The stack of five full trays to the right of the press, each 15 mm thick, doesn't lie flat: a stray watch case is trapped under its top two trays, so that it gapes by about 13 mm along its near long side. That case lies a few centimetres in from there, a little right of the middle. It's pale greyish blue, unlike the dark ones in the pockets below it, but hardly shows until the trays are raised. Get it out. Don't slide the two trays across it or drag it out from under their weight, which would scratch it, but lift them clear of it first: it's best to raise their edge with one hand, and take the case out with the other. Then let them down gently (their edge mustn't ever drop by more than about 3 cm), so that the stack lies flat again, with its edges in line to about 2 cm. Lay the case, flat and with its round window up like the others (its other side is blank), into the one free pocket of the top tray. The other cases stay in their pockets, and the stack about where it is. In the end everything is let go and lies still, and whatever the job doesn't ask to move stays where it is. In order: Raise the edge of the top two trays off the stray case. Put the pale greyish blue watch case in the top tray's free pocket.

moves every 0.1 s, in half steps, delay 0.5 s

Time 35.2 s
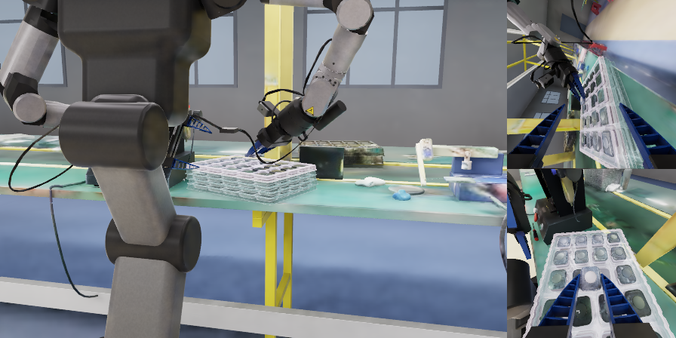C511 R502558604438558552565501576038e557458534 L466550586595528484468589468103e354513554

Re500494512 L494506501
L496504501
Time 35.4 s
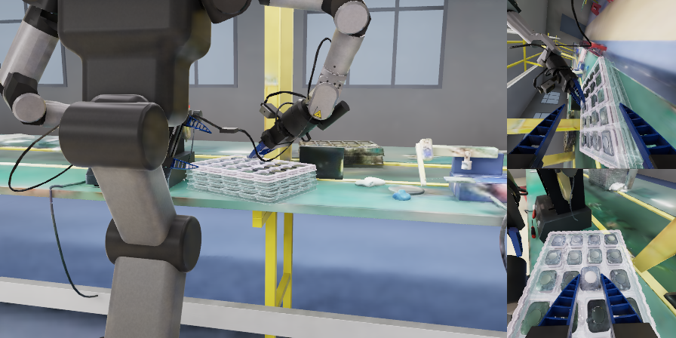C511 R503560608436558550562500579038e556459538 L466550586595528484468589468103e354513554

hold
hold
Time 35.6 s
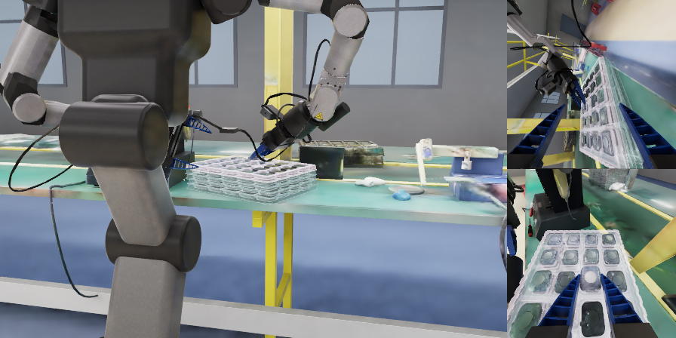C511 R504560609436559550562500579038e556460539 L466550586595528484468589468103e354513554

hold
hold
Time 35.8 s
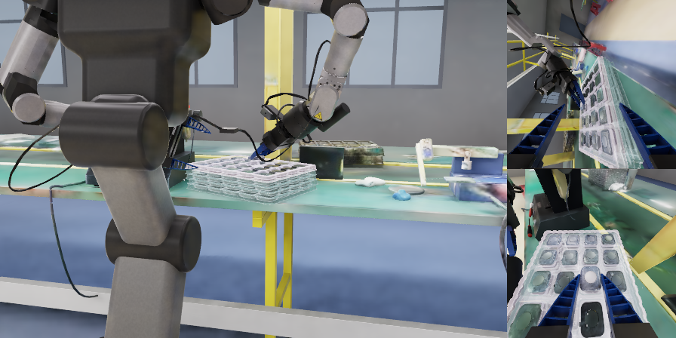C511 R504560609436559550562500579038e556459540 L466550586594529484468589468103e353513554

hold
hold
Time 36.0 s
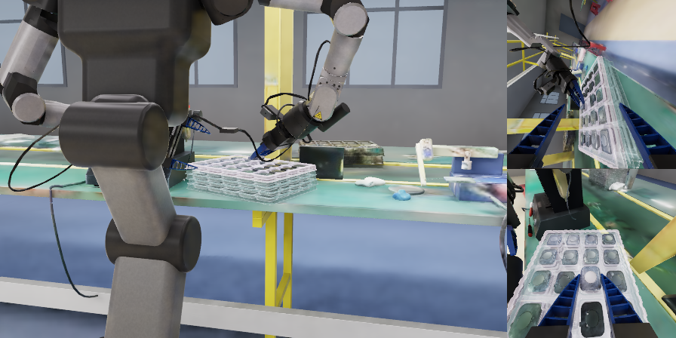C511 R504560609436559550562500579038e556459540 L465551586594529484467589468103e353513554

hold
R500504500
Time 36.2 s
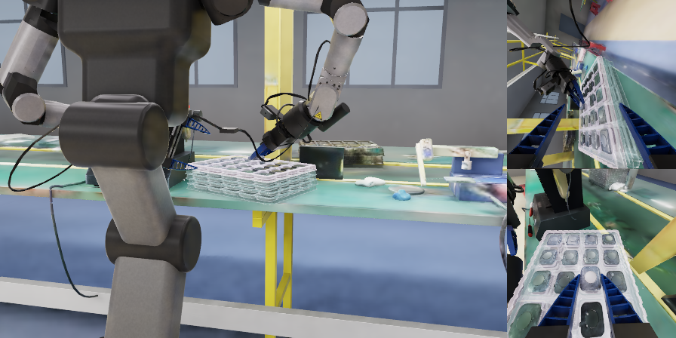C511 R504560609436559550562500579038e556459540 L465551586594529484467589468103e353513554

R500508500
R500514500498502498490
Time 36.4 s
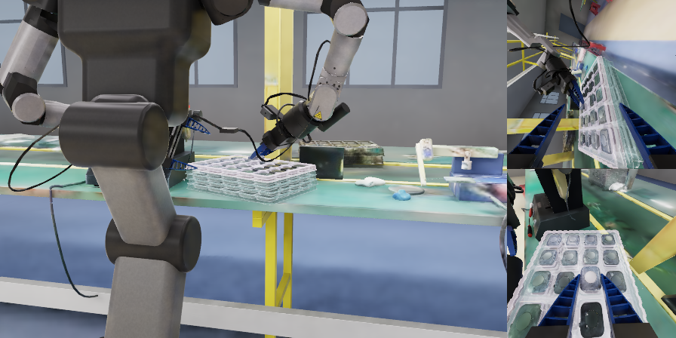C511 R504560609436559550562500579038e556459540 L465551586594529484467589468103e353513554

R500520498
R500518498
R500516500
R500510502
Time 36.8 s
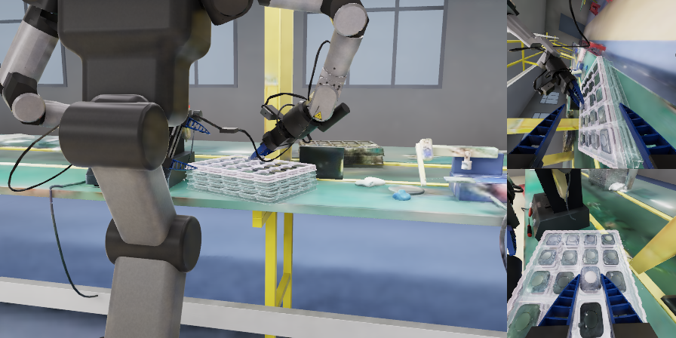C511 R504561609436558550562499579038e556460541 L465551586594529484467589468103e353513554

R500508500
hold
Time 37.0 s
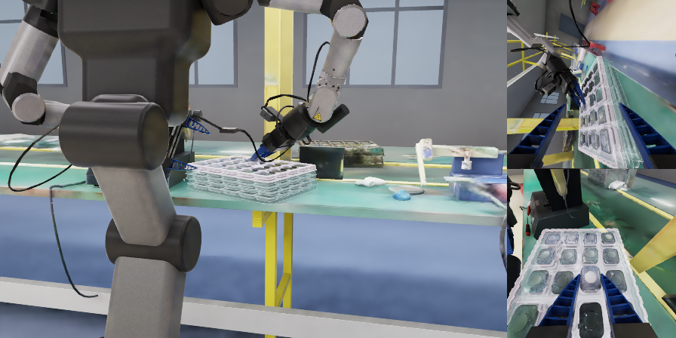C511 R504563609437559550562500578038e555461541 L465551586594529484467589468103e353513554

hold
hold
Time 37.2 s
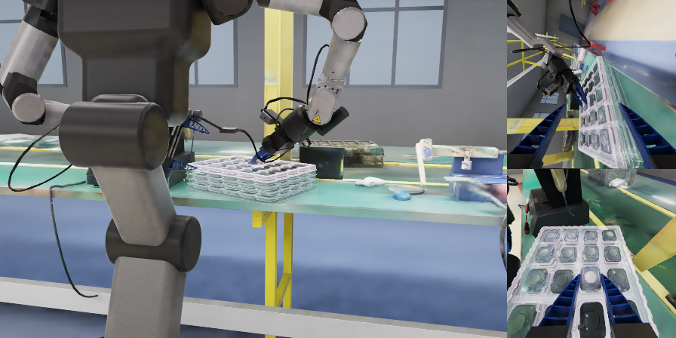C511 R504564609437560550562500578038e555462541 L465551586594529484467589468103e353513554

hold
R500502498500500500514
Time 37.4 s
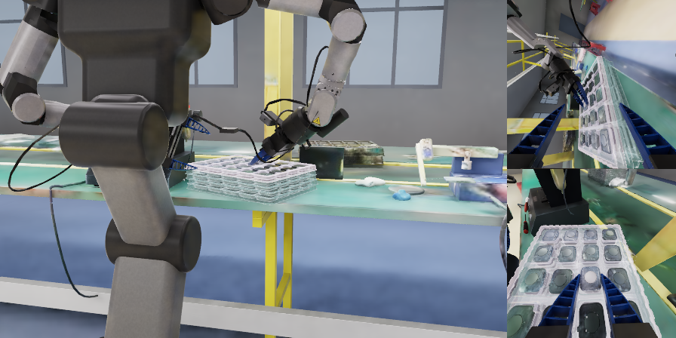C511 R504565609437559550562500578038e555463541 L465551586594529484467589468103e353513554

R500500500500500500507
R500496498
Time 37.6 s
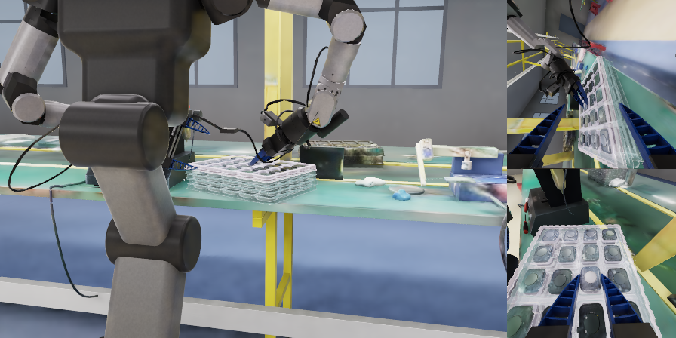C511 R503565609437559550562500578038e555463542 L465551586594529484467589468103e353513554

R500492498
R509472494500500500506
R516456489500500500506
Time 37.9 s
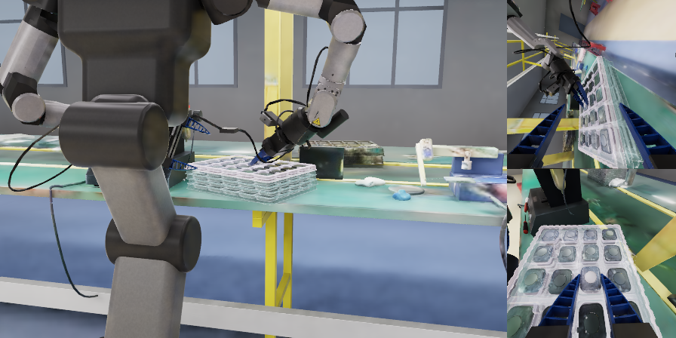C511 R504565609437559551562499578041e555463541 L465551586594529484467589468103e353513554

R531444481500500500517
R536436474500500500514
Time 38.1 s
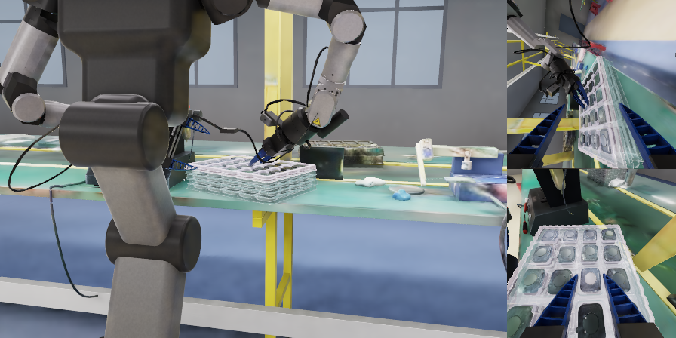C511 R503565609437559550562500578045e555463541 L465551586594529484467589468103e353513554

R533450478502500500513
R520466486502500500507
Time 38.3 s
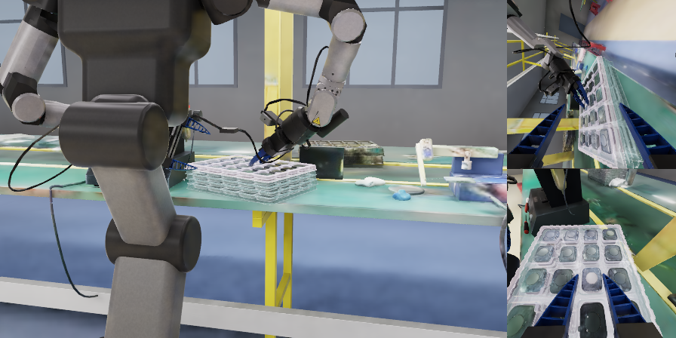C511 R504563608437559550562500578047e555461540 L465551586594529484467589468103e353513554

R509484494
R502492500
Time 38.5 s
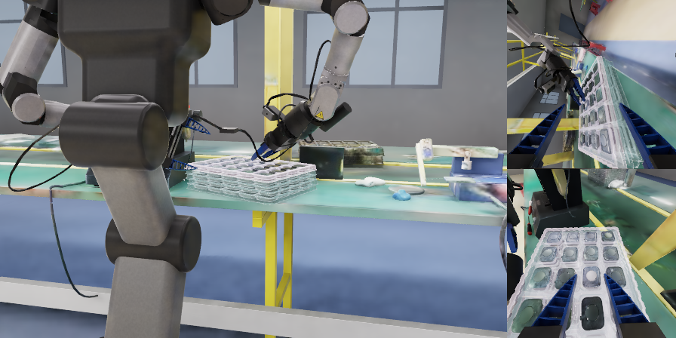C511 R506558606437559550562501578057e557455538 L465551586594529484467589468103e353513554

R498494502
R500496502
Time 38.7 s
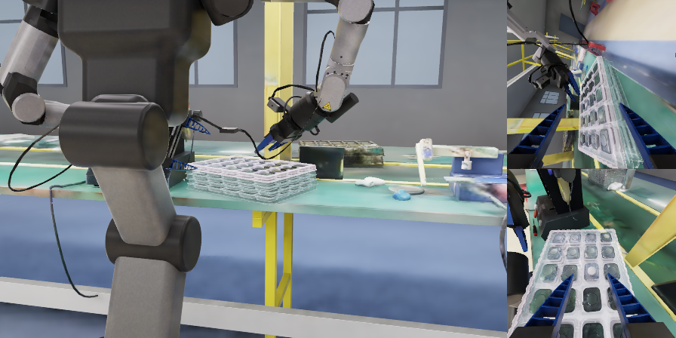C511 R510552603437559550562500578067e558451536 L465551586594529484467589468103e353513554

hold
hold
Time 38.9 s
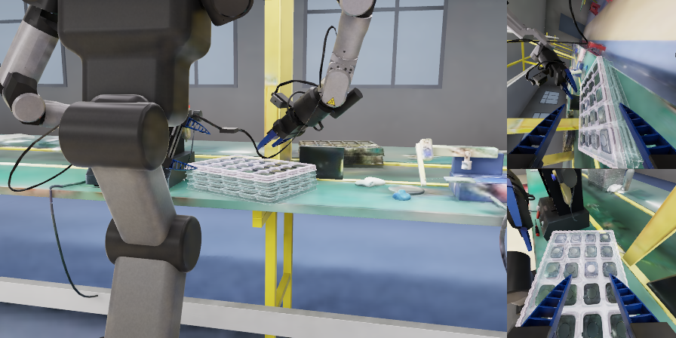C511 R512551602438560550563500578070e558449534 L465551586594529484467589468103e353513554

hold
hold
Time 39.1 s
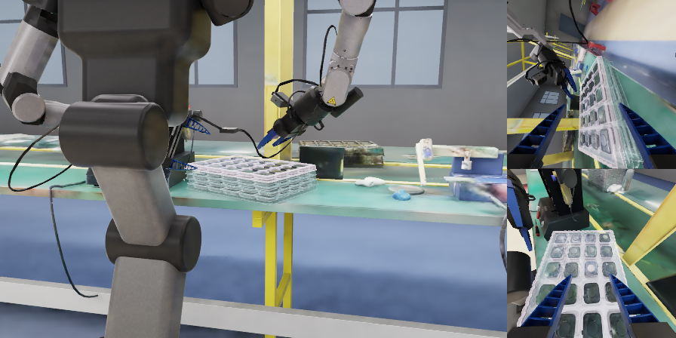C511 R511551602437560550562500578070e558449534 L465551586594529484467589468103e353513554

hold
hold
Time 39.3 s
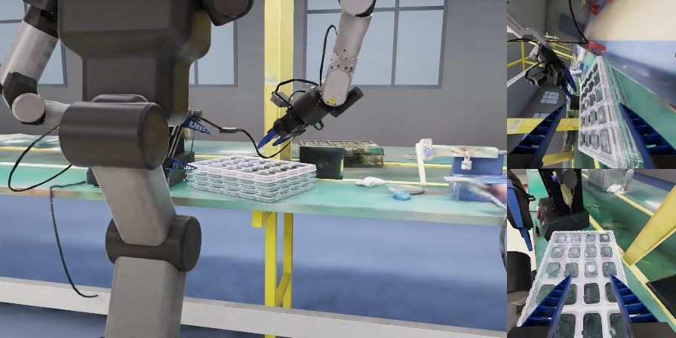C511 R511551603437560550562500578070e558449534 L465551586594529484467589468103e353513554

hold
hold
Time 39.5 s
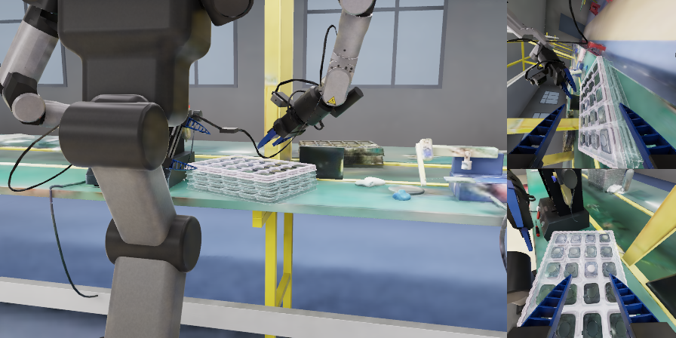C511 R511551603437560550562500578070e558448534 L465551586594529484467589468103e353513554

hold
hold
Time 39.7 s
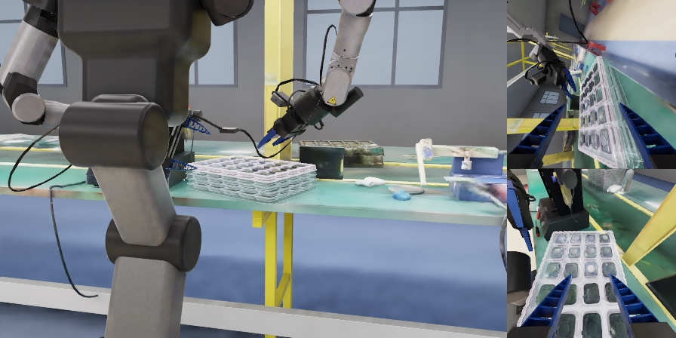C511 R511550603437560550562500578070e558448534 L465551586594529484467589468103e353513554

hold
hold
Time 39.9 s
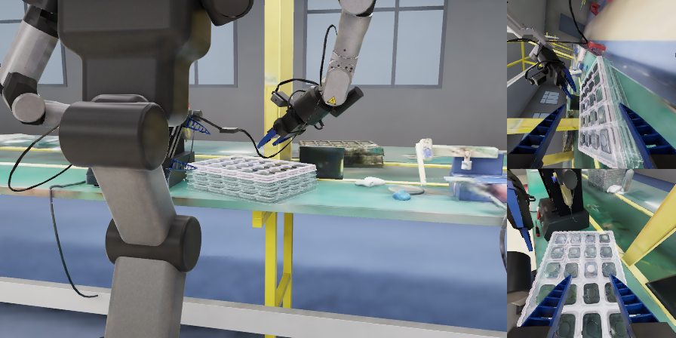C511 R511550603437560550562500578070e558448534 L465551586594529484467589468103e353513554

hold
hold
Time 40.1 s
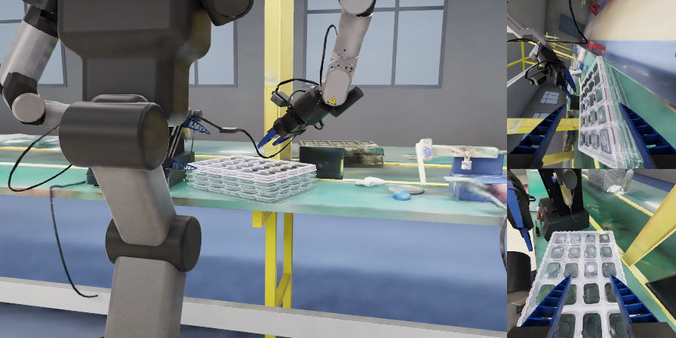C511 R511550603437559550562500578070e558448534 L465551586594529484467589468103e353513554

done
